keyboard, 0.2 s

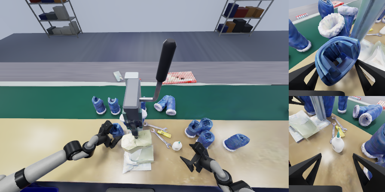R 222 667 168, -56 58 59, 72 0 69, 88. L -180 659 280, 60 56 58, 70 0 -72, 89. Camera 739, -1 76 65, 100 2 0

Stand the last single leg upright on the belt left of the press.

R> z2
